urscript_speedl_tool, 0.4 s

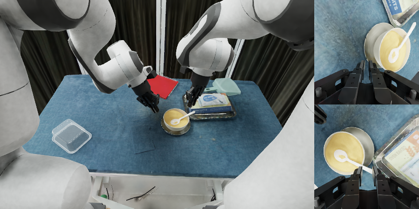R 171 569 585, -14 98 -16, 68 21 70, 20. L 3 608 578, 47 86 -19, 73 -51 -46, 9. Camera 686, 2 71 71, 100 -2 0

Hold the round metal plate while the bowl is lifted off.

speedl(in_tool([0.030, -0.012, 0.017, 0.00, 0.00, 0.00]), a=5) # right
rq_move(194) # right
speedl(in_tool([-0.009, -0.013, 0.036, -0.17, 0.13, -0.34]), a=5) # left
rq_move(226) # left
